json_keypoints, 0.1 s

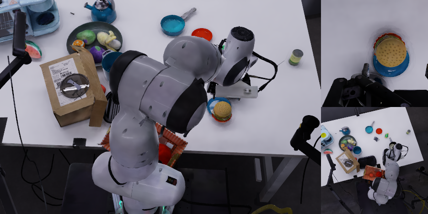R 399 -282 134, -1 0 -100, 1 100 0, 88. Camera -352 -80 1293, 52 3 -86, 5 -100 0
{"arm": {"points": [400.7, -281.2, 254.4, 398.7, -335.7, 134.7, 399.6, -227.9, 134.1]}}

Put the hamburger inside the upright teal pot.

{"arm": {"points": [401.0, -284.0, 246.8, 399.9, -337.8, 126.8, 400.8, -230.0, 126.8]}}
